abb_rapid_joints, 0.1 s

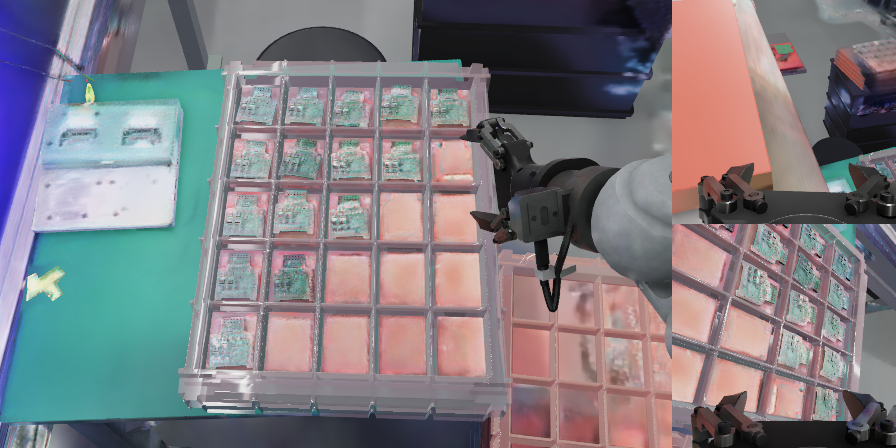R joints 62 -8 -104 115 0 0 -40, 483 -324 152, 59 35 -73, 73 15 67, 89. L joints 35 75 -7 -115 -135 26 33, 416 321 545, 77 -25 -59, -29 -96 2, 89. Camera 7 -195 902, 48 3 -87, 0 -100 -3
T_ROB_R: MoveAbsJ [61.5,-8.3,-103.6,115.4,0.5,0.3,-40.4], vmax, fine, tool0;
T_ROB_R: g_MoveTo 89.4;
T_ROB_L: MoveAbsJ [34.6,74.6,-7.5,-115.0,-135.4,25.7,33.5], vmax, fine, tool0;
T_ROB_L: g_MoveTo 89.4;

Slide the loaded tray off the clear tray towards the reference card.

T_ROB_R: MoveAbsJ [60.6,4.2,-107.0,113.2,-12.7,8.0,-38.7], vmax, fine, tool0;
